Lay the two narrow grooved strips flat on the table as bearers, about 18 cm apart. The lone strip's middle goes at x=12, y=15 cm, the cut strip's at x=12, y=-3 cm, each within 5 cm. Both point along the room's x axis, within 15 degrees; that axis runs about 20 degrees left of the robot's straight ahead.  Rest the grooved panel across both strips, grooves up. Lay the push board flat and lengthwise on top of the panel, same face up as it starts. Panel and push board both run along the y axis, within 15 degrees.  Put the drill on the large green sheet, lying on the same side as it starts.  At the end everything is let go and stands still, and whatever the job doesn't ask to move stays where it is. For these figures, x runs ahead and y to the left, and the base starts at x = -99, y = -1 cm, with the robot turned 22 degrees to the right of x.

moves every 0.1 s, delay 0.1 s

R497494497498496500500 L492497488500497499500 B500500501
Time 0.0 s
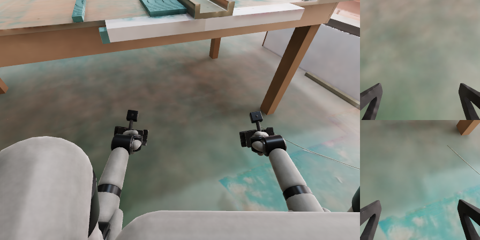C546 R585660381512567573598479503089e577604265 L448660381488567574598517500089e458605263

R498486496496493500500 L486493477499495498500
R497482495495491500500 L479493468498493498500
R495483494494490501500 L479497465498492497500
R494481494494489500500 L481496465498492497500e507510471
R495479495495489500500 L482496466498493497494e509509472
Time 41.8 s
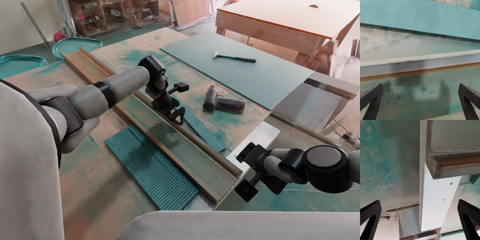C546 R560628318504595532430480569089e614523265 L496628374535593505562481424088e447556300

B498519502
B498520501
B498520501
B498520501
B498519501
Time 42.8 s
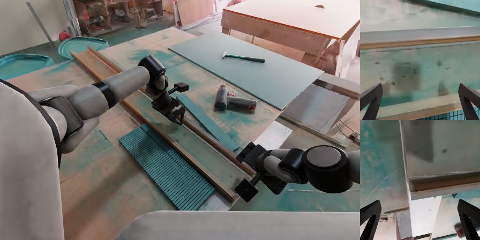C546 R560628318504595532430480569089e614523265 L496628374535593505562481424088e447556300

B498520501
B498519501
B499519502
B499519502
B499519501
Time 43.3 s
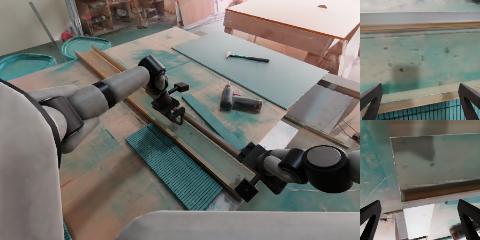C546 R560628318504595532430480569089e614523265 L496628374535593505562481424088e447556300

B498519501
B498519502
B498519502
B498520501
B499520501
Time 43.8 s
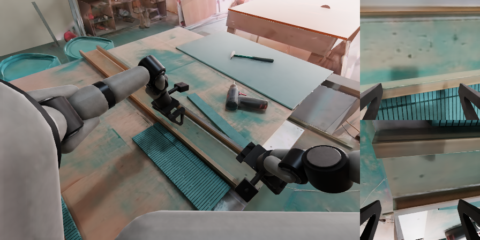C546 R560628318504595532430480569089e614523265 L496628374535593505562481424088e447556300

B499520501
B499520502
B498519502
B498519501
B498519501
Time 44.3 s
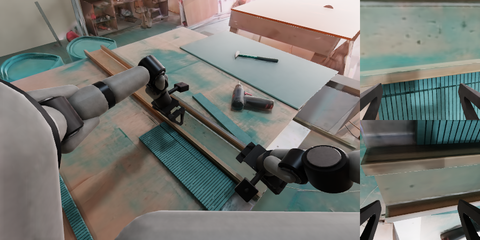C546 R560628318504595532430480569089e614523265 L496628374535593505562481424088e447556300

B498519501
B499519502
B499519502
B499520502
B498520501
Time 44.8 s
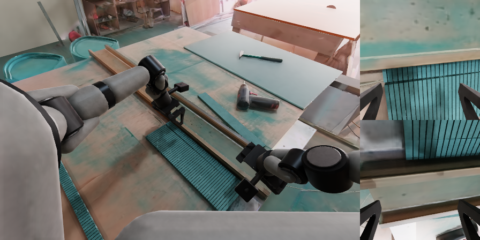C546 R560628318504595532430480569089e614523265 L496628374535593505562481424088e447556300

B498520501
B498519501
B498519501
B499519502
B499519502
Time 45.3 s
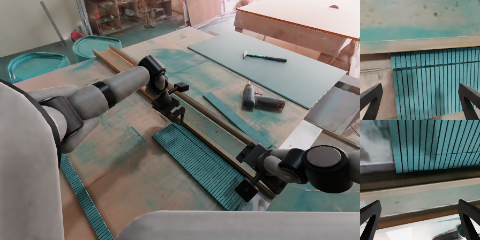C546 R560628318504595532430480569089e614523265 L496628374535593505562481424088e447556300

B499520502
B499515501
B499510500
hold
hold
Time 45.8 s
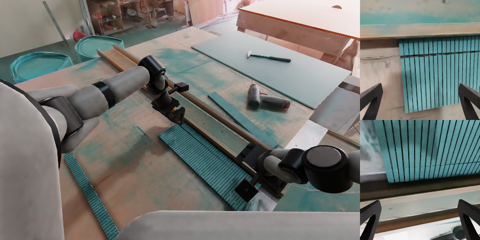C546 R560628318504595532430480569089e614524266 L496628374535593505562481424088e447556300

hold
hold
R502509498500501500500 L510503504500501500500
R505519496500502500500 L520506508
R504526495 L530510511
R501524496 L531510510501502499500
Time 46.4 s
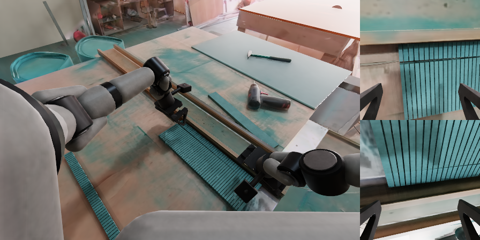C546 R562634317505595532432480571089e614527267 L502631376535594505562481424088e452557302

R498518500 L527509508
R499513502 L515511504
R500510502 L506512502
R500508502 L501513501
R500507502 L499514500
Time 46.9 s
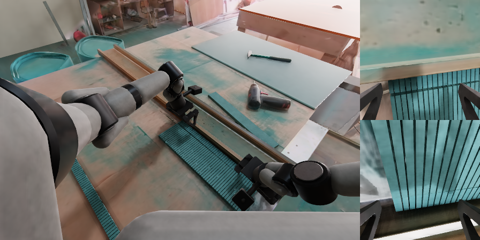C546 R562642316505595531432481571089e613532271 L509634379537593504560480423088e460559305

R500504502 L498514500
R500500503 L499518496e502508498
R500498504 L499515496
R501498504 L499508499
R501498504 L499507502
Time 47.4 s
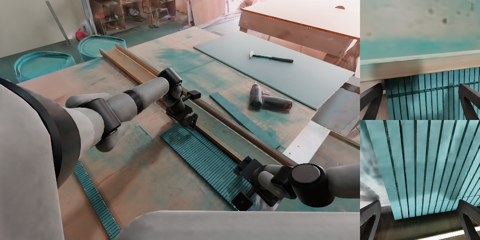C546 R561643315505595530432481571089e613533272 L509640377537593504561479423088e461561304

R500498504 L500506502
R501498503 L499504502
R501499502 L498502501
L498501502
L499500502
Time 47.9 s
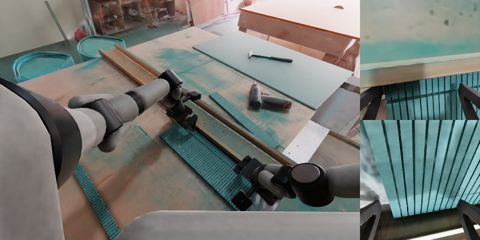C546 R562643316505595531432481570089e613533271 L509641378536593504560480423088e462561304

L499500502
L499501501
hold
hold
hold
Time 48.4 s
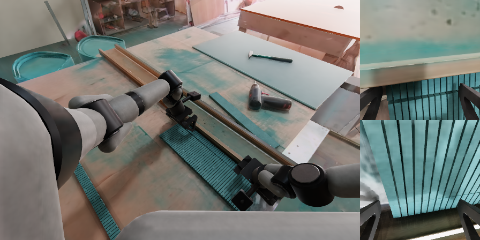C546 R561643316505595531432481570089e613534272 L509642378536593505561481423088e462561304

hold
R497499503 L503499497
R495499506 L506499493
R493499507 L508498490
R493500505 L509498488
R493500506 L507499491
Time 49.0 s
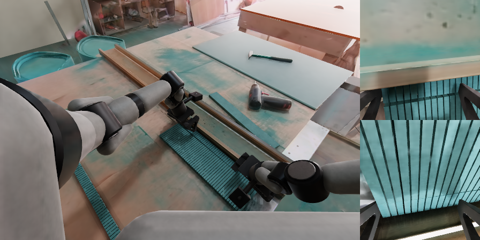C546 R560643319506595532431481570089e612535273 L510641377535594508561484422089e461562304

R490499509 L504501492497501499500
R491498507 L504501492497501499500
R491496505 L506500492497501498500
R493489504 L506494492497501498500
R494483504 L505488492497501498500
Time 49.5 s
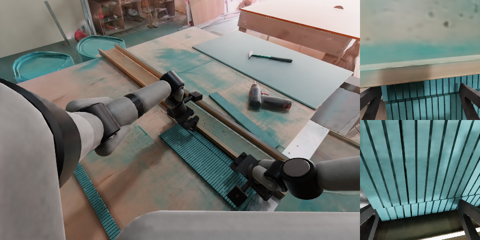C546 R560644319507595530432483571090e612535274 L509641377534594508561485423090e460562303

R495477504 L505480493497501498500
R495473505 L506477494498501498500
R495475503 L508478495498501498500
R496477503 L509480494498502498500
R495485503 L509487495498502498500
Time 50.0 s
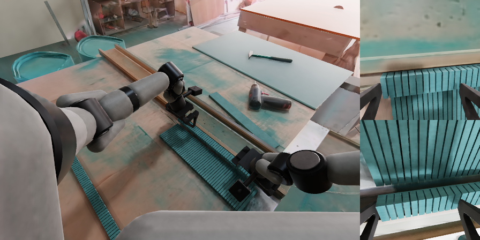C546 R560635320507595530433482572090e613530271 L508633377533594508562485423090e458559303

R495492502 L509493494498501497500
R495495501 L509497493497501497500
R495495501 L509498493498501497500
R495495501 L509498493498501498500
R495495501 L509498494498501498500
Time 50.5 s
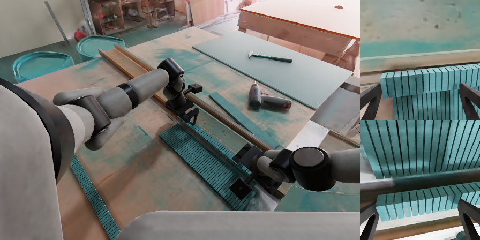C546 R560634320507595530433483572090e613528271 L509631377533594508562485423090e457558304

R495495502 L508498495498501498500
R495496503 L508498496
R495496503 L508498496
R495496503 L508498496
R495496503 L508498496
R495496503 L508498496499501498500
R495496503 L508498495499501498500
R496496503 L508498496
R495496503 L508498496498501498500
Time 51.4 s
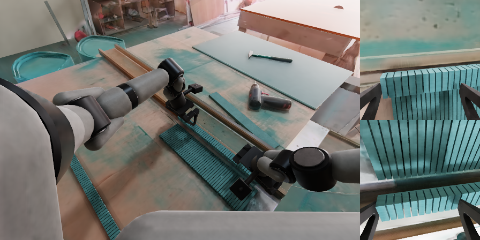C546 R560634320507595530433483572090e613528270 L509631377533594508562485423090e457558304

R495496503 L508499495498501498500
R495496503 L508498495498501498500
R495496503 L508498496498501498500
R495496503 L508498496498501498500
R486496502 L498498494499501498500
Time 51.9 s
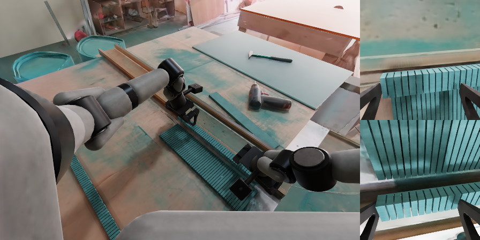C546 R560634320507595530433483572090e613529271 L509631377533594508562484423090e456558303

R477496501 L489498492
R464497499 L476500491
R458498497502498501500 L469503489
R469497499502497501500 L482502491498501498500
R469497499501497502500 L482502491
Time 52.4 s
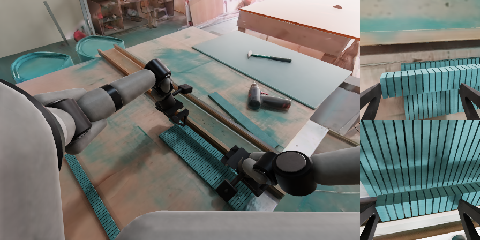C546 R548634318507595530432482571090e609534278 L496631375532594508563485424090e448557300

R468498500 L479500490498502497500
R471498500 L483501491
R469497501502497501500 L481502491
R468498500 L479500490
R472497501502498501500 L483500491
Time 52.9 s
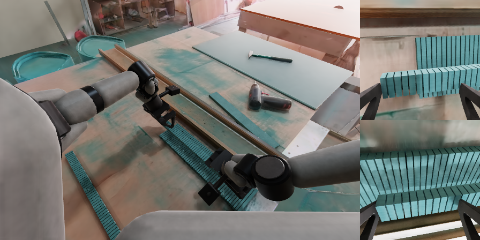C546 R536634316508595529432484571090e602540286 L484631373534594508562484423090e440555296

R471497501503498502500 L481502490498500499500
R469498500 L479502489
R471497500502498501500e478507517 L483502490
R470497501502497501500e476506517 L481502490
R469498502 L479501489499502497500
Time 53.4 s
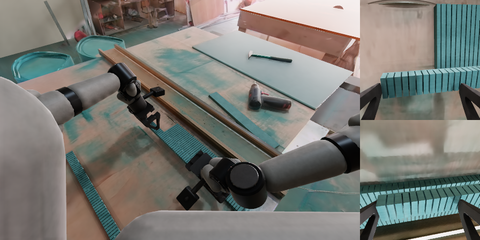C546 R523634314506595529431483570090e592546294 L472631371533594508563484424090e433552292

R473497502 L483501490
R470497500 L481503489
R469498501 L480502490498501498500
R472497501 L484501491
R470496500502498502500 L482502491
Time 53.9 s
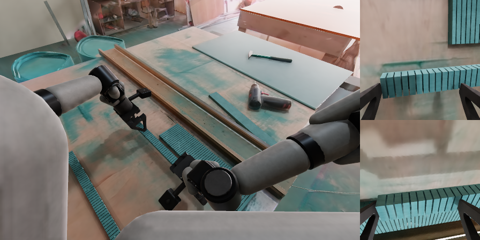C546 R510635312506595529430483569090e581550299 L459631368532594508564485425090e428550287

R467497502 L477503490498502497500
R471496502502499502500 L481503490
R469496501502499502500 L479504489
R467497503 L477503491
R470495503503499502500 L480503491
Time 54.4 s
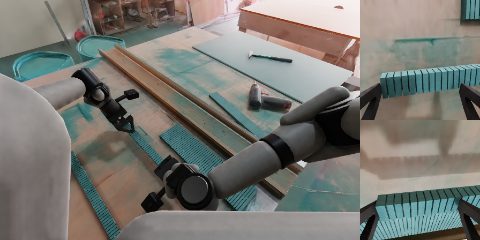C546 R499636310508595529430484569090e570553303 L447631366534594508563484424090e424548283

R472496502502499503500 L483505490498500499500e493503492
R474500503 L484506491e494504492
R476503503 L487511491
R481505503502500502500 L492514492
R490508505502500502500 L501516494
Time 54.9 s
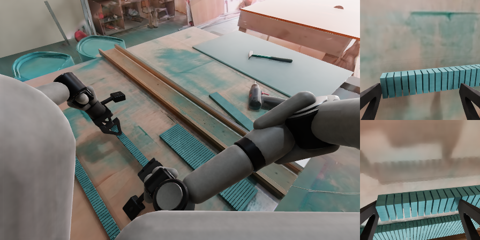C546 R490637309506595529429484569090e561557303 L438633364533594509565484425090e422548281

R493510505503500502500 L505517495
R495511505503499502500 L508518495
R495511506503499501500 L507517495
R497504503503499502500 L503511499
R499498500503499502500 L500506503
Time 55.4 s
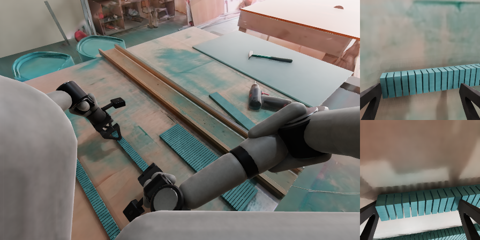C546 R489644309506595530429483569090e560562302 L437641364533594508564483425090e424552282

R502497499503499502500 L499502504
R504498500 L499501502
R505499499 L497499503
R507500497 L494499505
R507500496 L492498507
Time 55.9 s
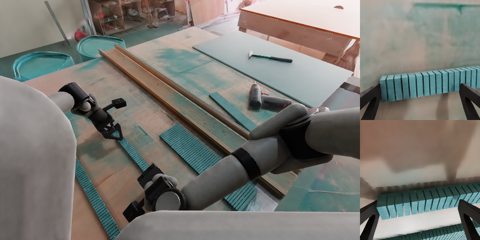C546 R489642308503595532430479568090e560562302 L438642365537593506563480425090e425554284

R509501496 L490497508
R509502496 L491497506
R507503498 L491496506502500502500
R506503499 L492496504
R505503499 L492496504502499503500
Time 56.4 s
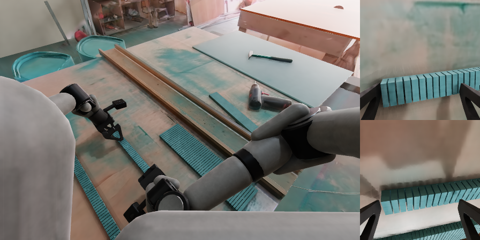C546 R490642307503594533430478568090e561562302 L438643365537593504562479424090e427555285

R505503499 L491496504501499503500
R505502498 L491496503
R505502498 L493496503
R504501499 L495496503
L497497502
